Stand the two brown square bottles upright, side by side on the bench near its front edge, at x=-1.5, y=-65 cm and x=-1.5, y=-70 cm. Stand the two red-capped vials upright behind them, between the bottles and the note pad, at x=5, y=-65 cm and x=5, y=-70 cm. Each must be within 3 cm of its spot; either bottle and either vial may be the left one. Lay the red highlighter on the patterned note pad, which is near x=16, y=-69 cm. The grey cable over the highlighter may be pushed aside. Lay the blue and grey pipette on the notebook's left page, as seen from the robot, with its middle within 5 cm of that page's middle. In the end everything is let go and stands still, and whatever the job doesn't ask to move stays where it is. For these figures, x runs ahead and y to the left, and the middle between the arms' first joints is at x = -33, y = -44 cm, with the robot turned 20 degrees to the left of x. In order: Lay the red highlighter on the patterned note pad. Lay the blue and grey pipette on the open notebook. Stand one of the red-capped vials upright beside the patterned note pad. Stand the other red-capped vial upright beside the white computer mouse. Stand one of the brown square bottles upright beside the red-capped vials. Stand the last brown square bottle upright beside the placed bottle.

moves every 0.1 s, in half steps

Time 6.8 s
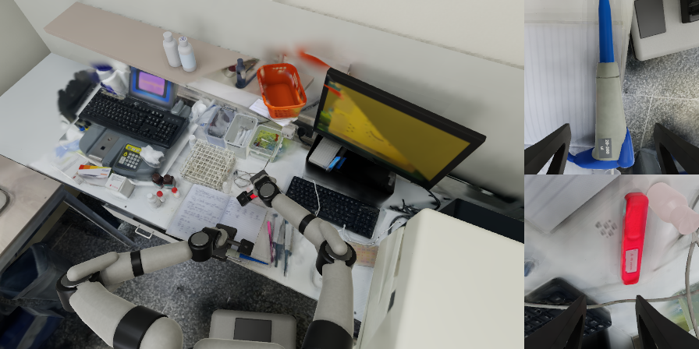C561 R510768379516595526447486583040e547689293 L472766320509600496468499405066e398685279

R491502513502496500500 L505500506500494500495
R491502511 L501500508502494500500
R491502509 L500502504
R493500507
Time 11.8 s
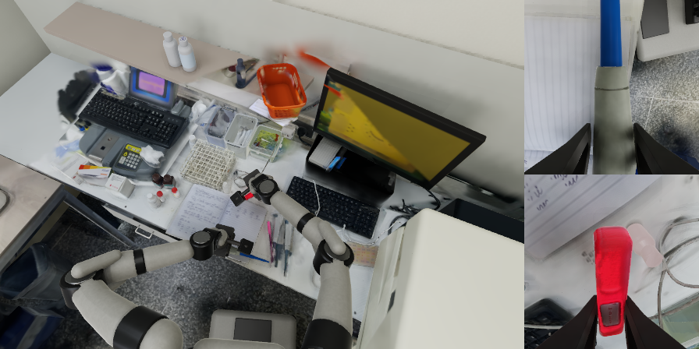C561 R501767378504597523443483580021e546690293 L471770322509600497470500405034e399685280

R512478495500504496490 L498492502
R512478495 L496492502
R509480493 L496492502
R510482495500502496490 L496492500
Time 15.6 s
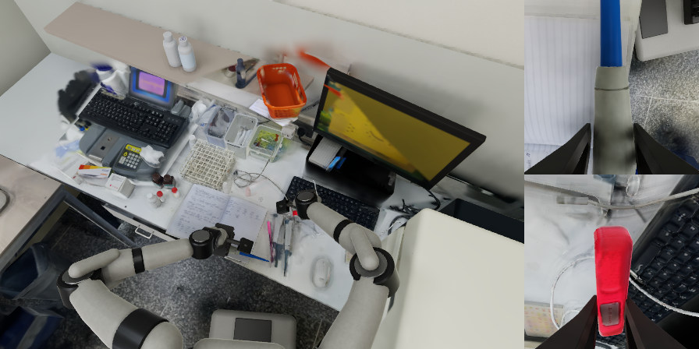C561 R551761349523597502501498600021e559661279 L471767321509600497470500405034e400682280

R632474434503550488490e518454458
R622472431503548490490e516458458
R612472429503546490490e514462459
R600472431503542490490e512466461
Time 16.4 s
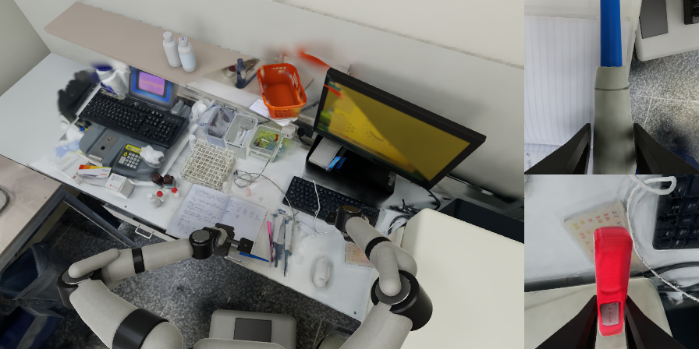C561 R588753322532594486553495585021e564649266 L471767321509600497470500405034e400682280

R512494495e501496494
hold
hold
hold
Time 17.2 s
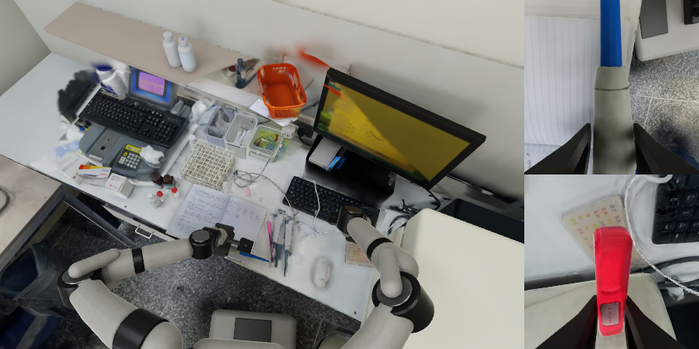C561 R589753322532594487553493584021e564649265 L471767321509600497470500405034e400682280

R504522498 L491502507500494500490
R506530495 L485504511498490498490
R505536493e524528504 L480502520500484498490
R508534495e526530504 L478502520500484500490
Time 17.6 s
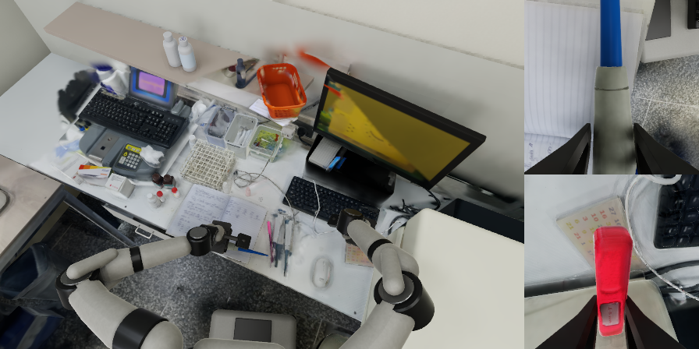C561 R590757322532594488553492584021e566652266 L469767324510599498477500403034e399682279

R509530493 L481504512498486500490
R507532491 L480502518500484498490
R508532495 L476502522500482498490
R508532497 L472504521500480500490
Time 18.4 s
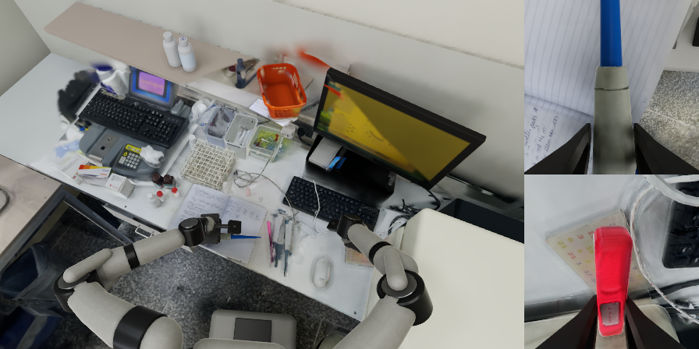C561 R591768320532594488553493584021e570660268 L461767332513599500499500400034e397684278

R511532493 L474504518498482500490
R510530497 L476502520500482498490
R508528499 L476502520500482498490
R506530499 L472504521500480500490
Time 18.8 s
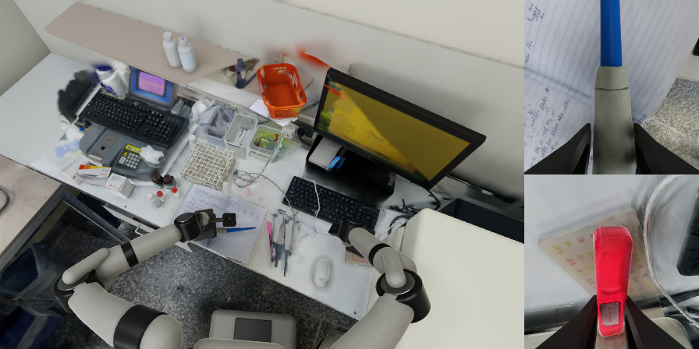C561 R594774318532594486554494584021e571663269 L457767336514599502511500401034e397686278

R506528501 L474504518500482500490
R504522504 L476504518500482498490
R502518502 L474504520500480498490
R500516504 L472506521500480500490
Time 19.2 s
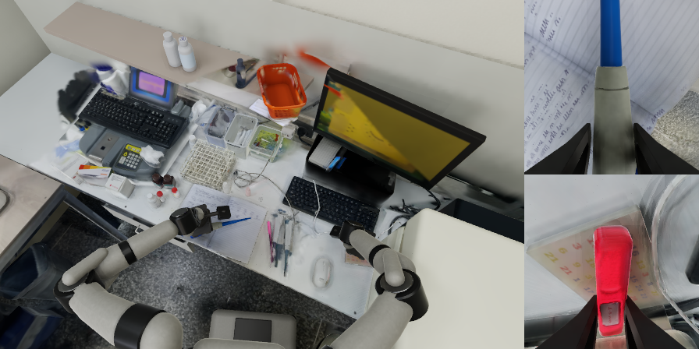C561 R595777317532593486555494583021e572666270 L453768341516599504524500403034e396687278

R501516506 L474506518500482500490
R499514506 L478504518500482498490
R497512506 L480502520500482498490
R497510506 L478504520500482498490
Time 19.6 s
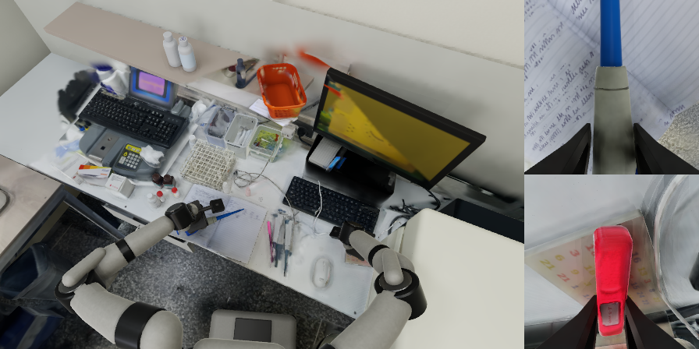C561 R595779317533593486555494583021e572667270 L448768345516599507536501407034e396689278

R499508506 L480504518500482498490
R499506506500498500517 L482504518500482498490
R499504506500498500517 L482504518500482498490
R496504504500498500515 L482504520500482498490
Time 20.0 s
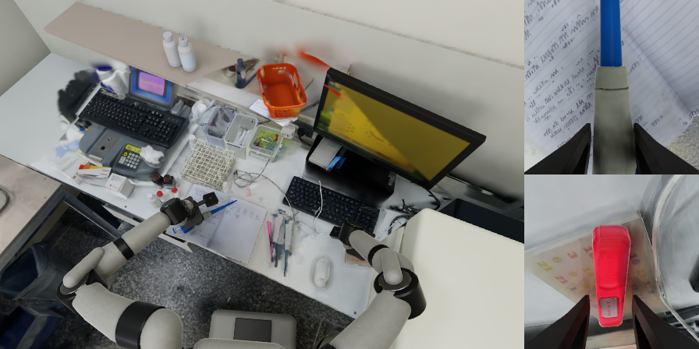C561 R596779317533593486555494583035e572667271 L444768349516598509548501412034e396691278

R496504504 L484506518500484498490
R496504504 L486510517500484498490
L486512517500484498490
L485514515500486498490
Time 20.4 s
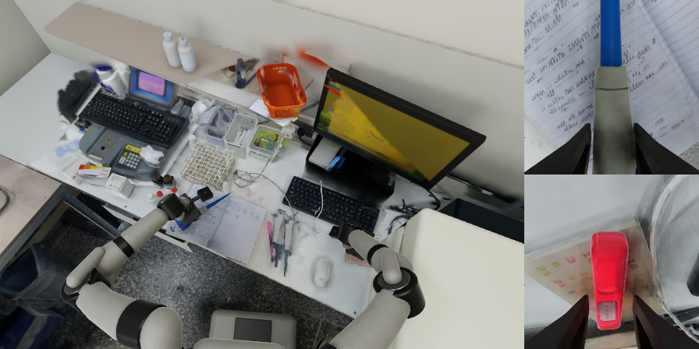C561 R595780318533593486554493584035e572668271 L440769353516598512557501418034e397694279

R498492500 L491520509500490498490
R498482500 L495526507500492498490
R500484500 L500520502
R500478500 L504514500
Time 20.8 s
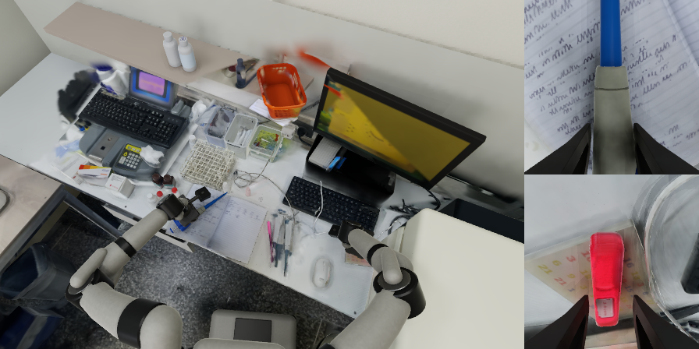C561 R594778319533594487554493584035e572666271 L438774354515598512561500421034e397697279

R500472498 L504512502
R498466500 L504514502
R504464498 L502508502
R508466495 L504506504
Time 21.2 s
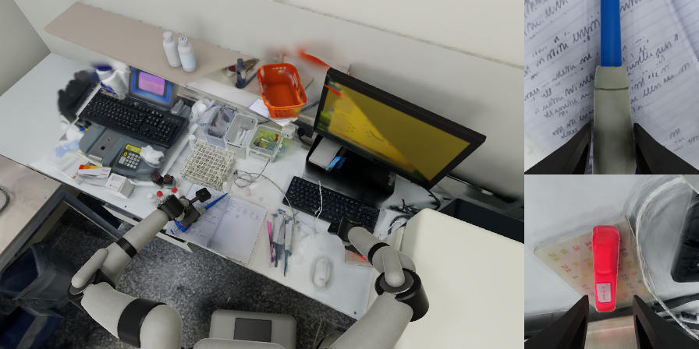C561 R593773320532594487553493585035e571663269 L438775354515598512561500421034e397698279

R506466495 L504504504
R504464498 L504504504
R506476495 L502502504
R508476495 L502502504502502500523
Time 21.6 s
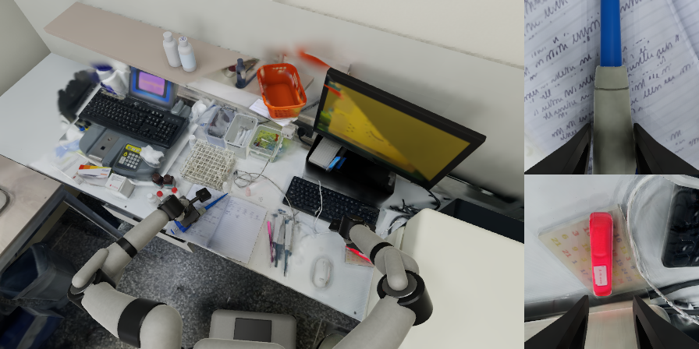C561 R593768321532594488553493585035e571659268 L439776354516598512561500421035e397699279

R505474493 L502502504502502500523
R504466498 L502502502500500500521
R504464500e506484481
R506466495e508486481
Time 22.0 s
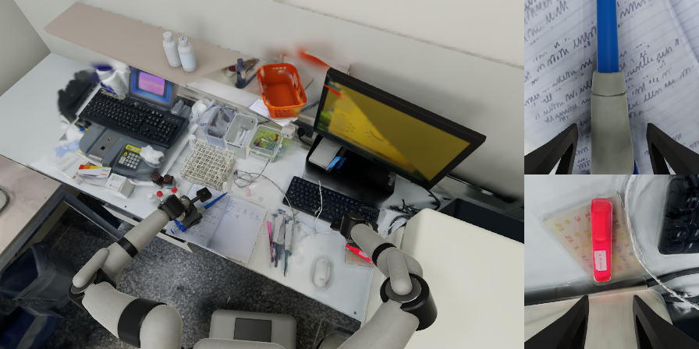C561 R593763320533594487553493585036e571657265 L439776354516598512561500421056e398699280

R506468495
R504468498
R504464500
R504464500
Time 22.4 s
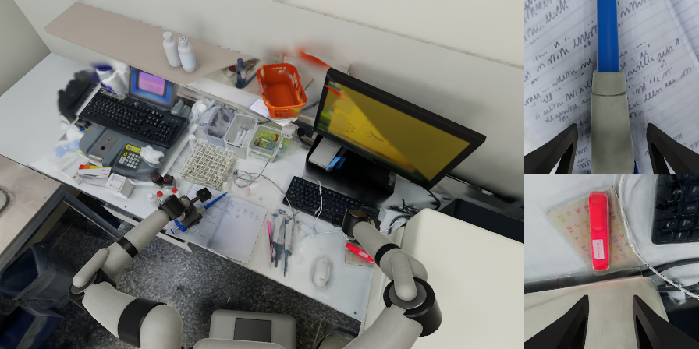C561 R593756322532594487553493585036e571654263 L439776354516598512561500421056e398699280

R504468498
R504468496 L500496500
R504468496 L500494500
R504466498 L500490500
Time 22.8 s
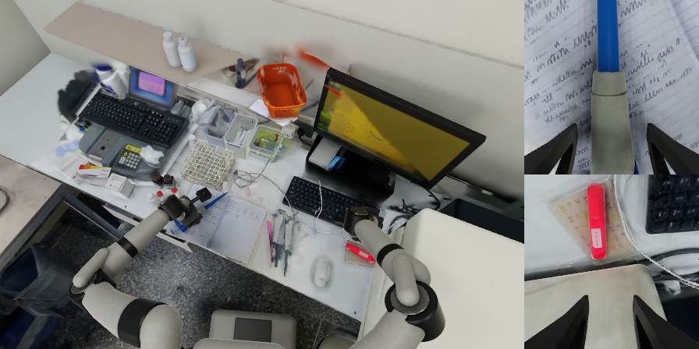C561 R593751322532594487553493584036e570651261 L439776354516598512561500421056e398699280

R504466498 L500488500
R504468498 L500488500
R502450500 L498474498
R502434500 L496456500
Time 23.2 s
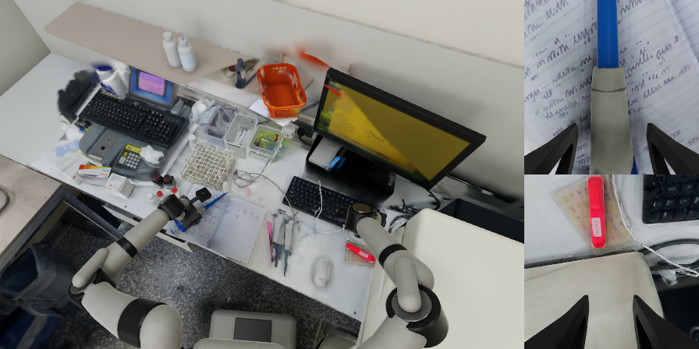C561 R594743322532594486554494584036e569647259 L439774354516598511561499421056e397698279

R503420506e497470466 L491442509504494496500
R503422506e497474468 L485440515507488491500
R502442500 L481464512507486493495
R502458500 L483486508506488495495
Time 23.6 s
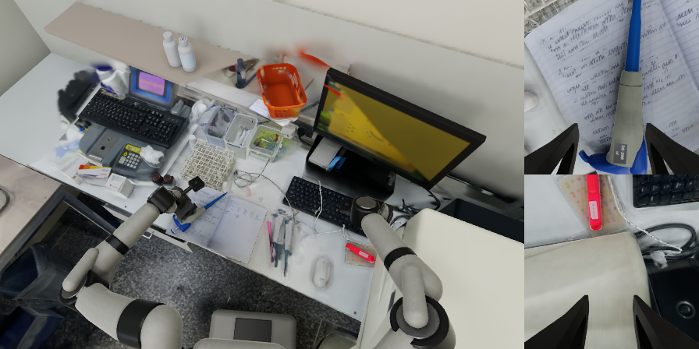C561 R594730323533594486553493584036e567642254 L437763359520596519567501426053e395695278

R502468500 L488500499501488494500
R502468500 L488494503503488494500
R502466502 L485488507506490495500
R504464502 L487492507506490495500
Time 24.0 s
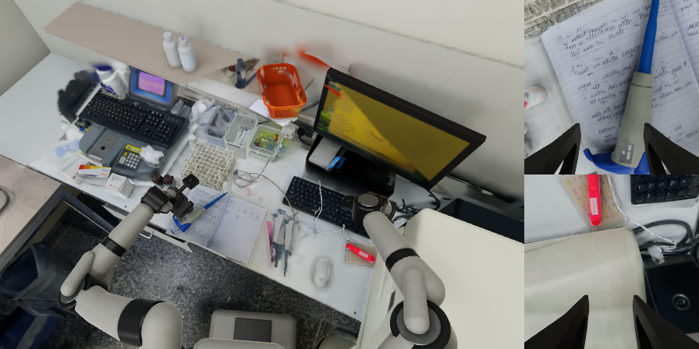C561 R593725324532594486553494584036e566640252 L434762361522595524573500432051e394697276

R504464500 L487494507506488495500
R502464500 L489494509506488495500
R502464502 L489492509507488493500
R502468500 L489492509507488493500e493498491
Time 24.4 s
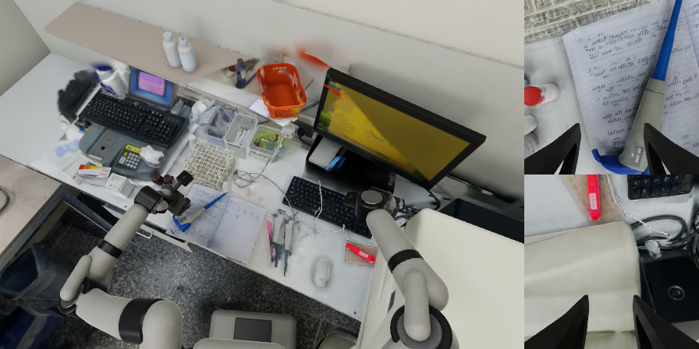C561 R594719324532594487554494584036e565639250 L432760363524592531579500439051e393700275

R502466500 L487496509506488495493e493498493
R502466500 L487496511508488495493
R502464502 L485496513508488495500
R500466502 L485500511508488495500
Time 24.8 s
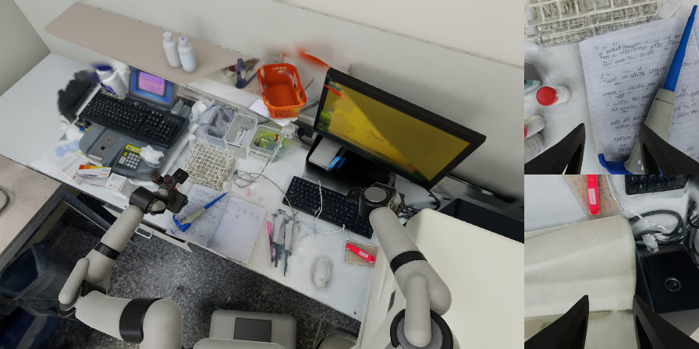C561 R594713325532594487554494584036e564637249 L430759366524589538584500446044e392701273

R500468502 L487498511508488495500
R500466502 L485498511508488495500
R500466502 L487500511508488495500
R500464502 L487502511508486495500
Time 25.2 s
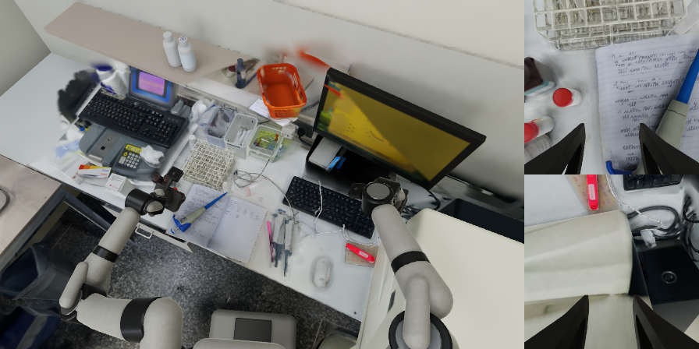C561 R594707325532594486554494584036e563636248 L427758369523586545589500454044e391704272

R500466500 L487502513510486495500
R500466500 L489504513508488495500
R500466502 L491504511508488495500
R498466502 L493502513510488495500
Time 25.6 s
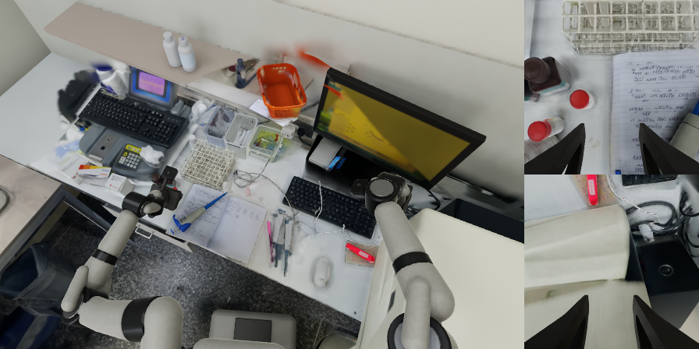C561 R595702325532594486554494584036e562635247 L423759372520583552593501463044e391708270

R498464502 L491504513510488495500
R498466502 L495506512508490495500
R498468502 L497502512508490495500
R498476500 L497500510506492495500e508528495
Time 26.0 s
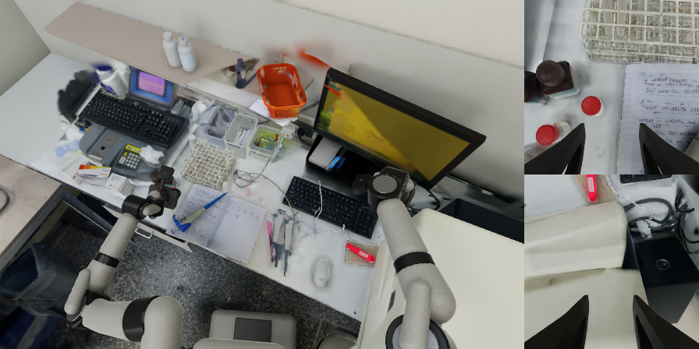C561 R595696326532594486554494584036e561634247 L422759374518579559595500470044e392711269

R498478500 L497500508506494497500e510528495
R498478500 L498504504504494498500
R498478502 L498508502504494498500
R498478502 L497500506506494497500
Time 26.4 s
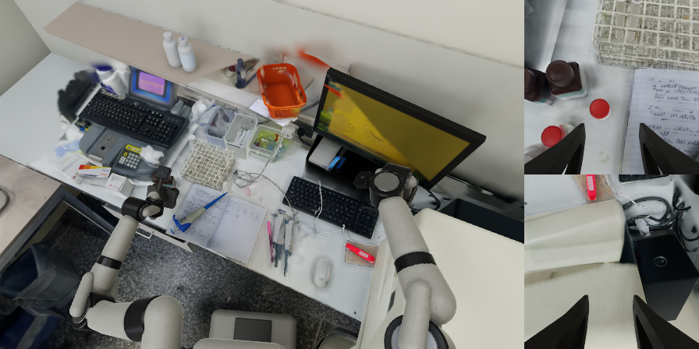C561 R595693326532594486554494584036e560633247 L420760376516577561597500475044e393716268

R498480500 L497498508506496499500
R498482498 L499498506504496500500e512526499
R498482500 L501498506504496498500e516532499
R498484500e484492499 L504504502502496498500
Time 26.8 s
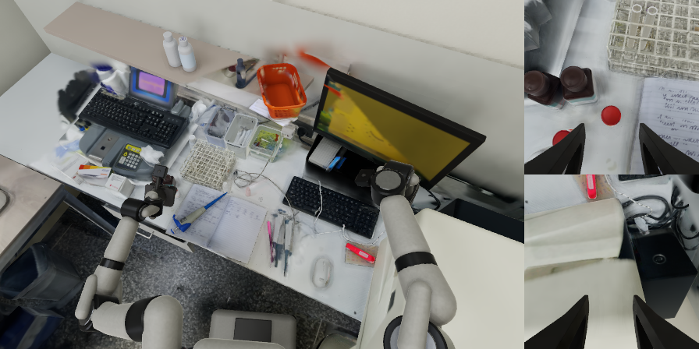C561 R595691327532594486554494584036e559633247 L418760377514575565598500479044e395720268

R498484500e484492499 L508504499
R496484500 L502498502502498500500
R498486500 L500496504e512522499
R498486500 L500496504504498500500e516526499
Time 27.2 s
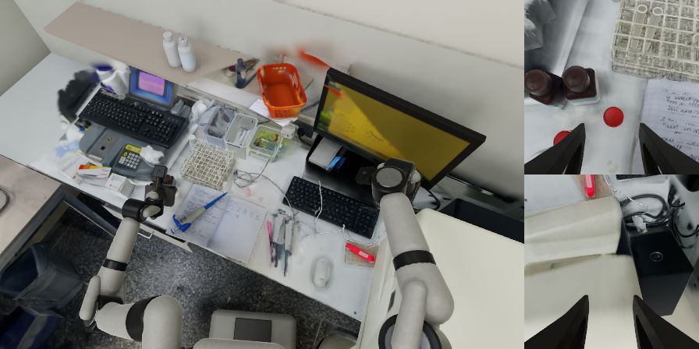C561 R595688327533594487554493584036e558632247 L417760378512574566598501481044e397722268

R498486498 L510500501
R498486498 L510502499
R498484498 L504498502502500498500
R498486498 L504498502e516524499
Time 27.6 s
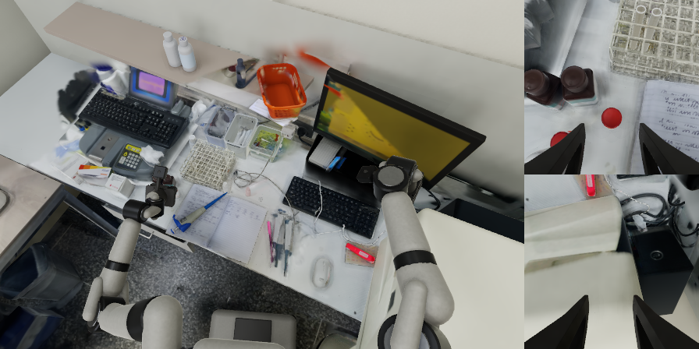C561 R595687327532594486554494584036e557632247 L417761378512573567598500482044e398725267

R498488498 L502498502502498500500e520528498
R498490498 L512500499
R498492498 L512500499
R498492498 L506498497
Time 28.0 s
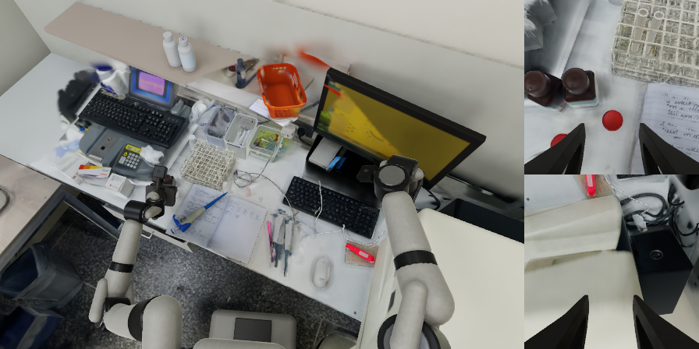C561 R595686327532594486554494584036e557631247 L417761379512573568599500483044e400728267

R496494498 L506496497
R498494498 L504498500
R498496500
hold
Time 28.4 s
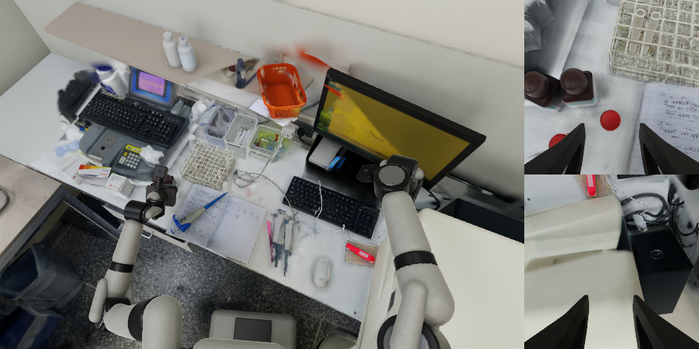C561 R595686327532594486554494584036e557631247 L418761379512573567598500482044e400728267

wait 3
L501508506
L501516512
L503524516
L504522520
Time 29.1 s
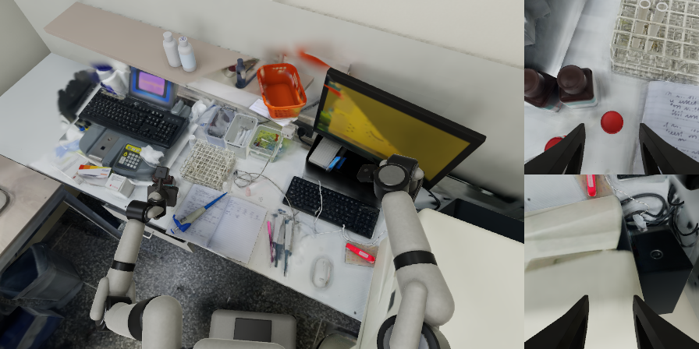C561 R595686327532594486554494584036e557631247 L418765380512574567598500482044e401728268

L504520522e521514512
L503512514e521516508
L511516505
L500522502
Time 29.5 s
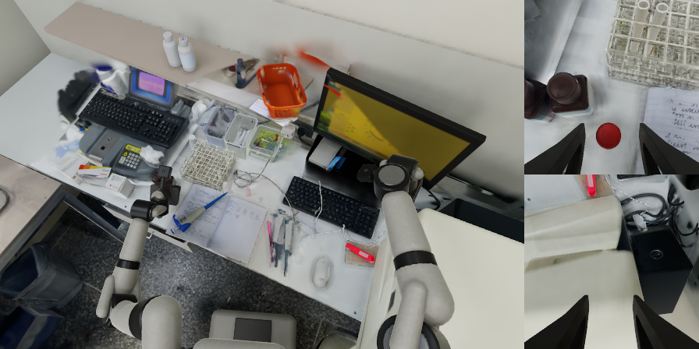C561 R595686327532594486554494584036e557631247 L418767382512573567598500482044e404730269

L498520502
L502520504
L506524503
L504524500
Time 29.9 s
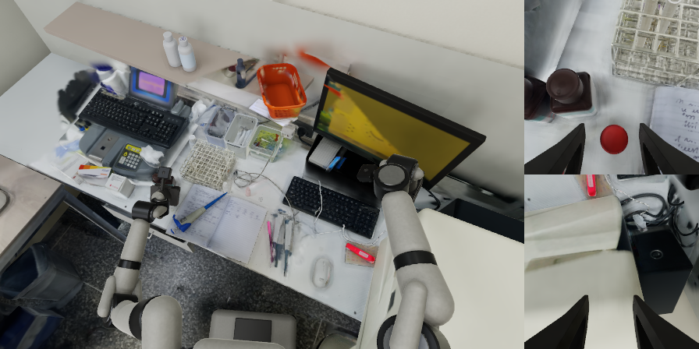C561 R595686327532594486554494584036e557631247 L418770383512573568598500482044e404730270

L504516500e512514497
L504510500500500498460e510512499
L506508499500500496460
L498500502500500500472
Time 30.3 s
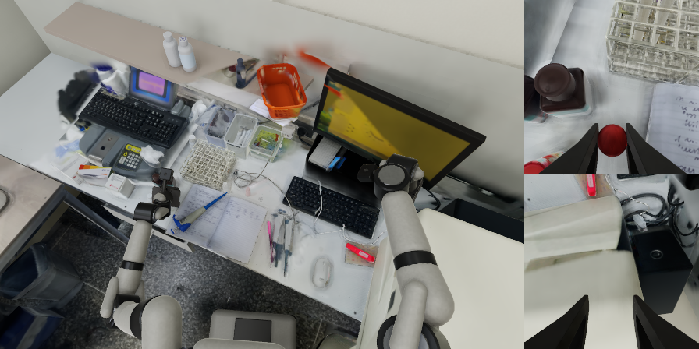C561 R595685327532594486554494584036e557631247 L419773383512573568598500482022e405732269

L498498502500500500480
L500500500500500498480
L500504500500500498480
L498488500
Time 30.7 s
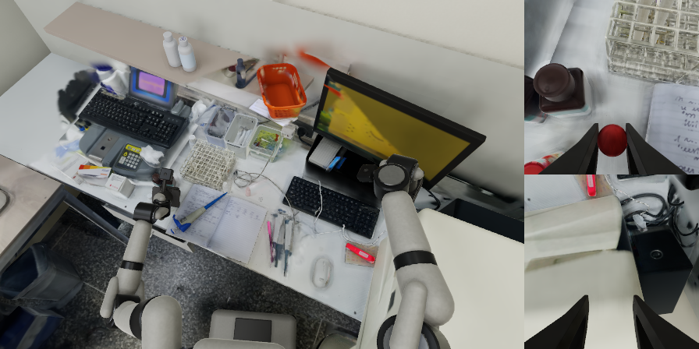C561 R595685327532594486554494584036e557631247 L419773383513573567598500482022e405732269

L498474500
L498440500
L502412502
L512392501504506504490
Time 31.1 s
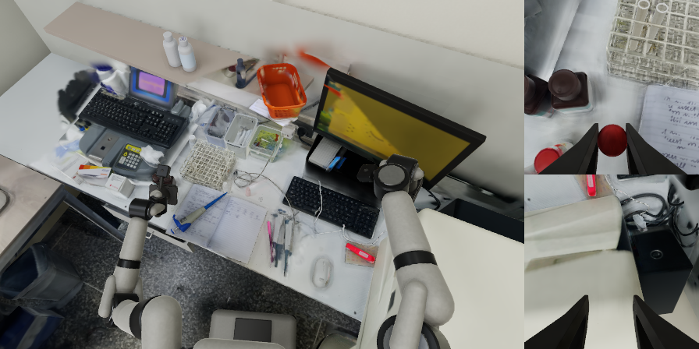C561 R595685327532594486554494584036e557631247 L419763382514574566598498482022e404730270

L524394494504514504490e489478511
L548414478502526502490
L563424468502534500490
L569428462502536502490
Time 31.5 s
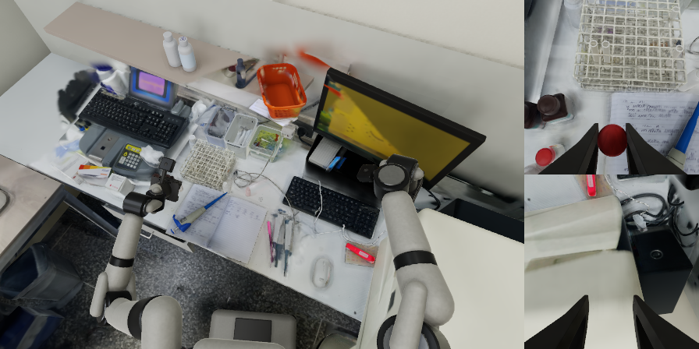C561 R595685327532594486554494584036e557631247 L429746377526573563593498464022e401725271

L569428462502536504490
L556440471500530502490
L540454478500522502490e474450502
L521482486500512502490e482468500
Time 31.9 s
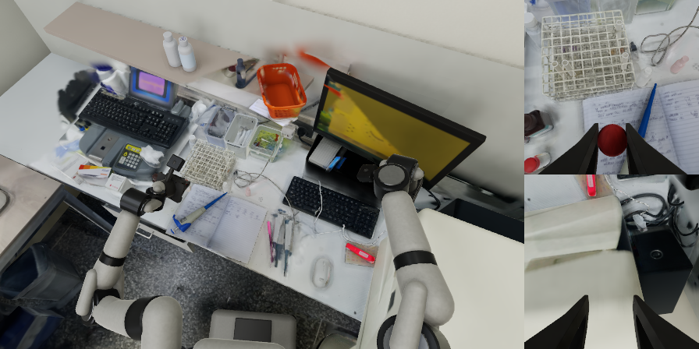C561 R595685327532594486554494584036e557631247 L439735371537573557585498447022e396717272

L508494495502504504490
hold
hold
L504498498
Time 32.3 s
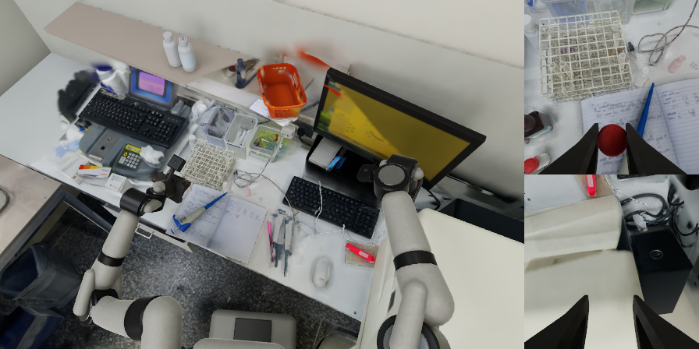C561 R595685327532594486554494584036e557631247 L439735371537573557585498447022e395716271

hold
hold
hold
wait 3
L504502502500502498490e500498502
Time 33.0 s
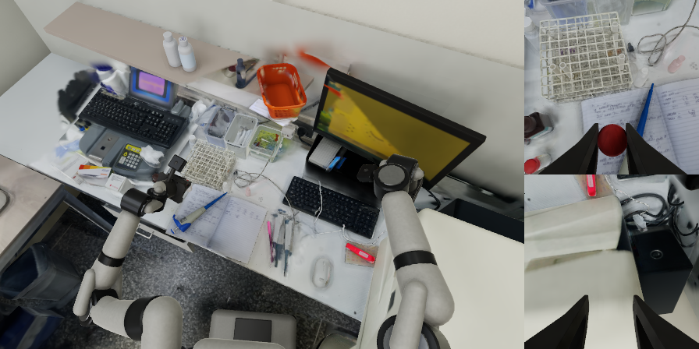C561 R595685327532594486554494584036e557631247 L440735371537573557584499446022e395716272

L523508506497504494490e507502507
L547516512497508488490e518510516
L576516517498512480490e528518526
L602520519496514476490e539520533
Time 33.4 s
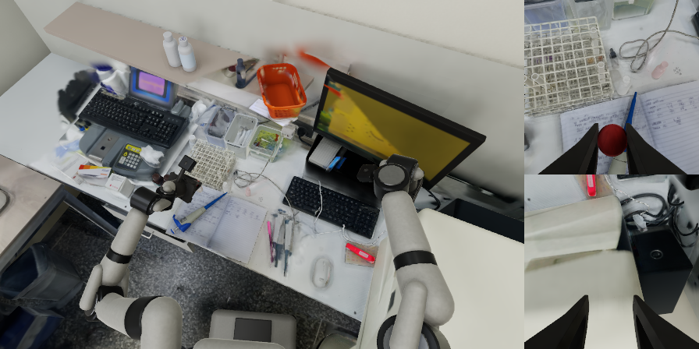C561 R595685327532594486554494584036e557631247 L451739372546571553580492441022e399717275

L632520514494520474490e550520542
L660514509495526472490e561520547
L685510501497530472490e569516550
L705506483496534474490e579510553
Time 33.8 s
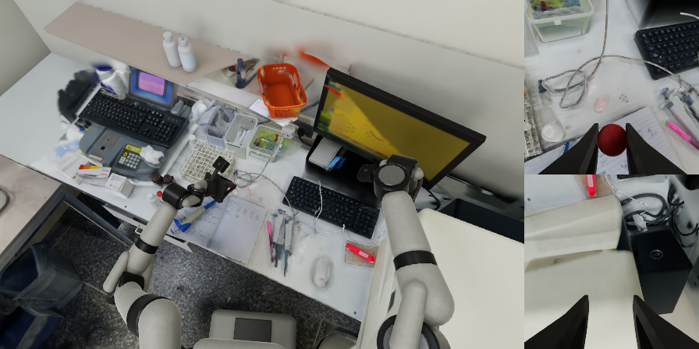C561 R595685327532594486554494584036e557631247 L484745372566565539565477428021e411721284

L722500464496540478490e587502554
L734490442500546480490e595492554
L736486418505550484490e601484551
L729486395507552489490e605478545
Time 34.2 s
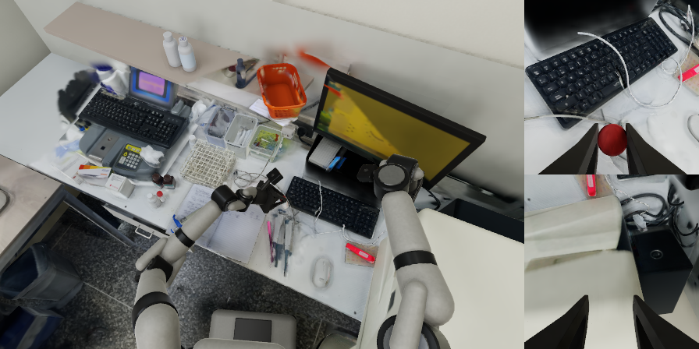C561 R595685327532594486554494584036e557631247 L529748357580558514536471411021e429719293

L714488376510554495490e608470540
L694490360512556499490e607462532
L669498352516556503490e603458523
L641506352519552506490e598456515
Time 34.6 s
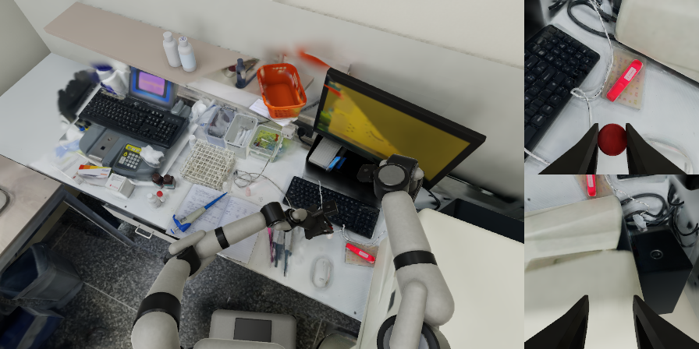C561 R595685327532594486554494584036e557631247 L566750327579560487499480402021e449712299

L614514359521550508490e591456508
L587518372521546508490e580458501
L564522390521542508490e570462498
L546522409521536508490e560466495
